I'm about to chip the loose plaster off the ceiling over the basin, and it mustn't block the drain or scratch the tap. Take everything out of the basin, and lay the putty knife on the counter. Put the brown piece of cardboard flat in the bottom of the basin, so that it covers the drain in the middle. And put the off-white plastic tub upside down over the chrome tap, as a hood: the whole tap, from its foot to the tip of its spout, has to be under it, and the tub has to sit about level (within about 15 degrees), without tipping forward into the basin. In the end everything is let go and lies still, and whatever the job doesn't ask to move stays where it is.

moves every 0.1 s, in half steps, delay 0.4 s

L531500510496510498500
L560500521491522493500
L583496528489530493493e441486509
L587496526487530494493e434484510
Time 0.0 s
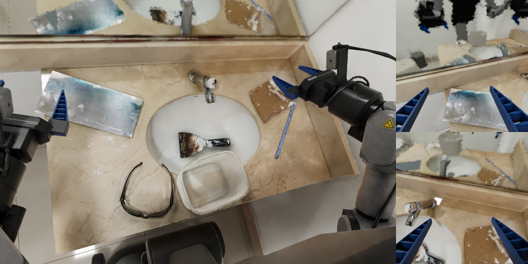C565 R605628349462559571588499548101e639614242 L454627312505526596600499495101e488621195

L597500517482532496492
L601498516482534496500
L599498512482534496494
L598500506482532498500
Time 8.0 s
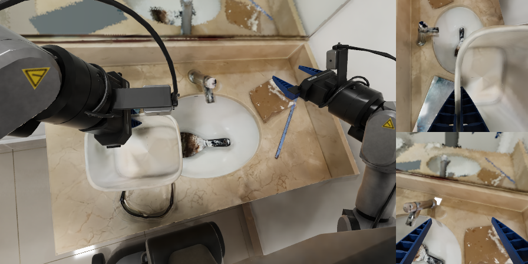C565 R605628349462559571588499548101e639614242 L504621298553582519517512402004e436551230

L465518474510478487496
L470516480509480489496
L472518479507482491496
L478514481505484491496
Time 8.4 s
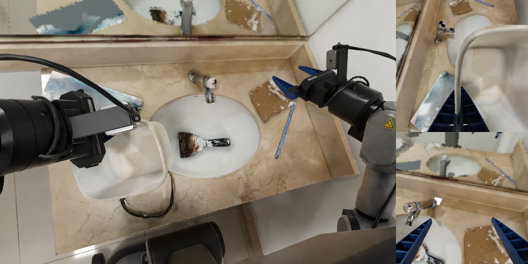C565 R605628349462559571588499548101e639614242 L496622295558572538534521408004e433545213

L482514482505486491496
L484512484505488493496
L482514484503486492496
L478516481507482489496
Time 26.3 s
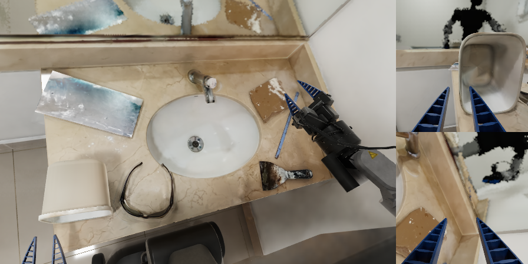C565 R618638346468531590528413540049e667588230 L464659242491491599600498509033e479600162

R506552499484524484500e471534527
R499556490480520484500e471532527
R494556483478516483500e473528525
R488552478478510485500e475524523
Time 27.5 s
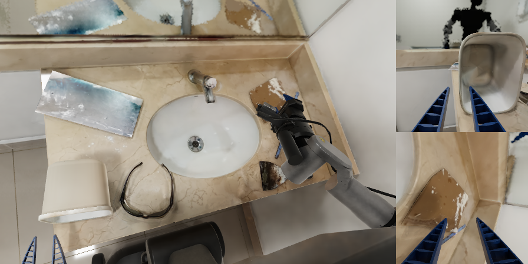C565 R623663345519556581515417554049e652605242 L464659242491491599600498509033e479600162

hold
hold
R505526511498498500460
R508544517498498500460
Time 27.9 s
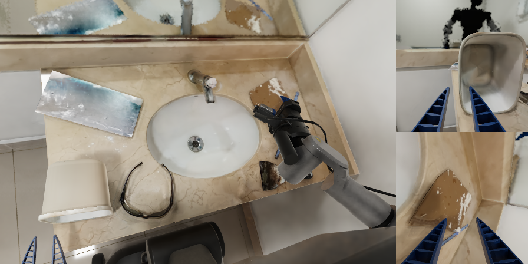C565 R622664344520557580514418555049e651606243 L464659242491491599600498509033e479600162

R506540515498500500463
R503532512500500502482
R501528512
R503528508
R499522508
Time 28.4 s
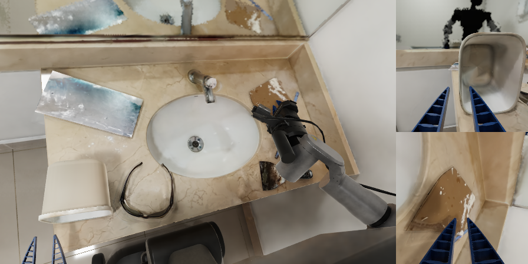C565 R624669346520558579513418556010e650607245 L464659242491491599600498509033e479600162

R500514504
R498510504
R498512504
R498514504
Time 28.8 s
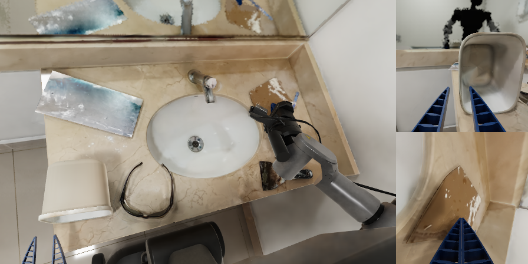C565 R624675348519558579514418556000e648608246 L464659242491491599600498509033e479600162

R498514504
R498512504
R498512504
R498510502
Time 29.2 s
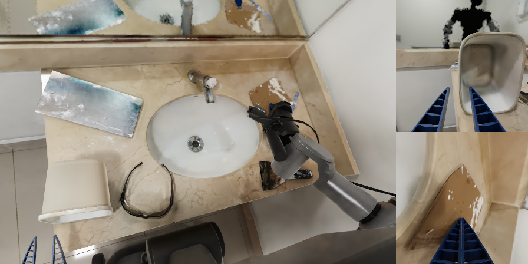C565 R625677349519558579514418556000e647609246 L464659242491491599600498509033e479600162

R498508498
R497508494
R497508494
R497508494
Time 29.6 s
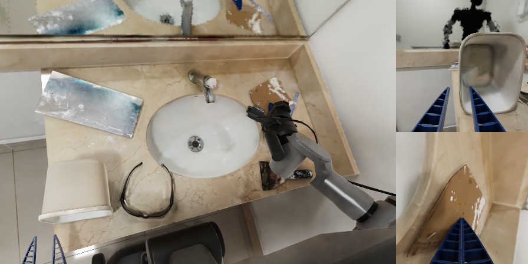C565 R625678350519557580513418555000e645610247 L464659242491491599600498509033e479600162

R497508494
R499508494
R499508494
R499508494
R499508494
R499506494
R499506494
R499506494
R482506496
R464506498
R450506500
R448508500
R450508500
R450508500
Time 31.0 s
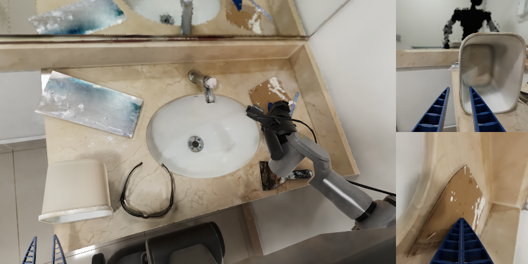C565 R624678350520557580514418555000e644610247 L464659242491491599600498509033e479600162

R448508500
R448508498
R464508496
R483508494
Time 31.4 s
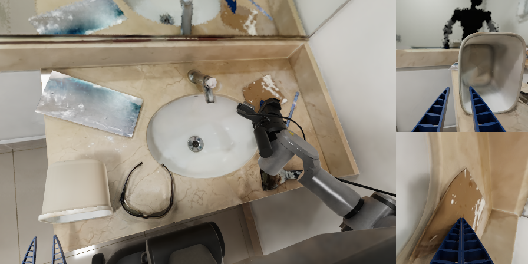C565 R615678351520557580514418555000e639613249 L464659242491491599600498509033e479600162

R495508493
R495506495
R495506495
R495506495
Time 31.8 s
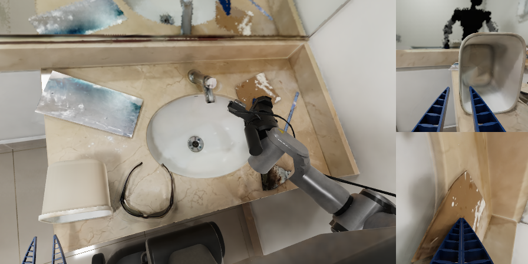C565 R609678352520557580514418555000e635615251 L464659242491491599600498509033e479600162

R495506495
R495506493
R495506495
R495506495
R495506495
R495506495
R495506495
R493492489
R492478483
R494466469500498498514
R496458463502498498506
R492470445506498499509
R491478437510498497500
R491496426510498497519
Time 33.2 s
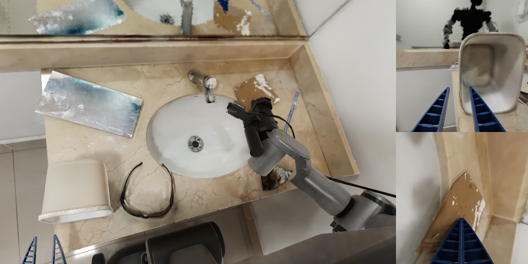C565 R607676349519558579514419556001e636615249 L464659242491491599600498509033e479600162

R488500430514498498515
R490506432515498496523
R490510434513498495516
R497508461506498497509
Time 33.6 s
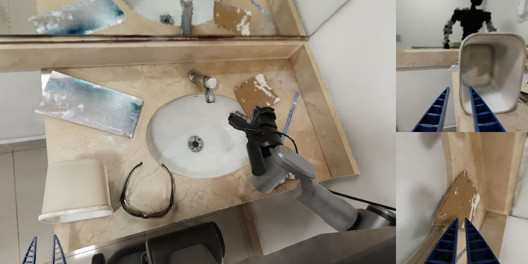C565 R605671340519554582512416553011e639614242 L464659242491491599600498509033e479600162

R502504486
R504494502
R502494504
R502494504
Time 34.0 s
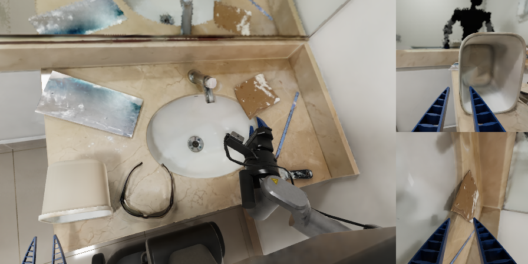C565 R603672326518545587510411544039e638615231 L464659242491491599600498509033e479600162

R502496504
R502496502
R502496502
hold
hold
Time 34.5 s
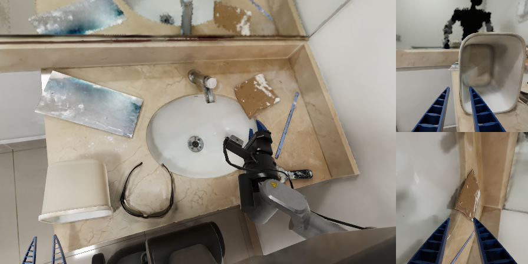C565 R603672325518545588509411544039e638615230 L464659242491491599600498509033e479600162

hold
hold
R503516527
R508530553
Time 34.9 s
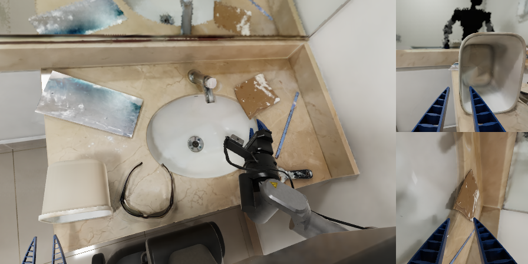C565 R603672325518544588509410543039e638615230 L464659242491491599600498509033e479600162

R509530561
R508526555
R505524547
R505520545
R501510526
R499502510
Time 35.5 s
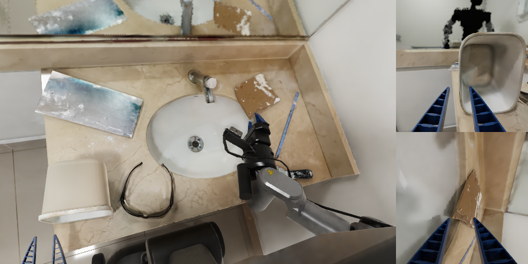C565 R605677334518544588509410543039e636616236 L464659242491491599600498509033e479600162

R496502500
R496502498
R496502498
R496502500
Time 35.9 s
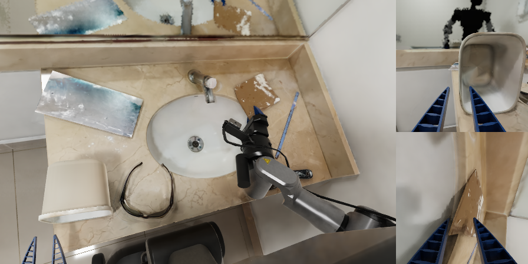C565 R606680341519544588509410543039e634617241 L464659242491491599600498509033e479600162

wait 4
R500500500500500500494
R500500500500500500494
R500500500500500500488
R500500500500500500488
R500500500500500500488
R500500500500500500488
R500500500500500500488
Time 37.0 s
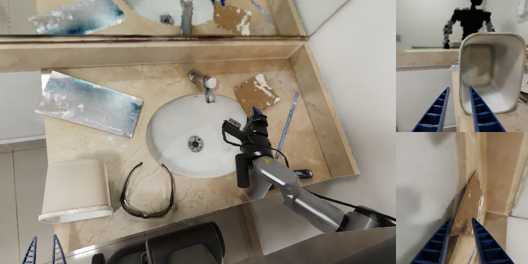C565 R606680341519544588509410543033e634617241 L464659242491491599600498509033e479600162

R500500500500500500490
R500502498500500500494
R500502498500500500494
R500468498498496500494
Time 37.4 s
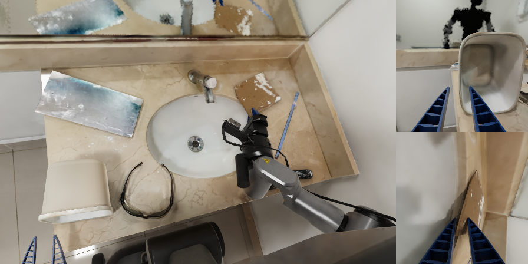C565 R606680341519544588509410543019e634617241 L464659242491491599600498509033e479600162

R498432498498494500504
R500414498498484498500
R498418496496474498504
R499420494495466495504
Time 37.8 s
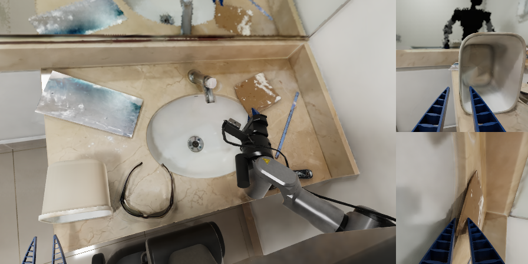C565 R605679341518544588509410544018e635616241 L464659242491491599600498509033e479600162

R497418494495462495504
R497416494495462495504
R497416494495462495504
R498448500498476496504
